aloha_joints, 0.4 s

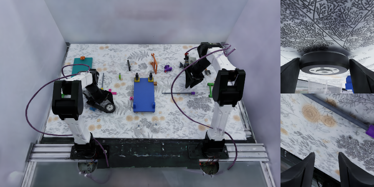R joints 1 119 102 -77 -25 -15, 350 -235 98, -8 41 -91, 24 -88 -42, 31. L joints -1 105 62 -56 13 -59, 256 233 15, -14 -22 -97, 85 -52 -1, 63. Camera -194 36 937, 50 1 -86, 0 -100 -1
[-0.025, 1.829, 1.080, -0.969, 0.222, -1.027, 0.69, 0.023, 2.080, 1.780, -1.344, -0.436, -0.258, 0.34]

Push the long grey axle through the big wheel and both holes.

[-0.025, 1.829, 1.080, -0.969, 0.222, -1.027, 0.25, -0.010, 2.077, 1.691, -1.290, -0.636, -0.686, 0.35]
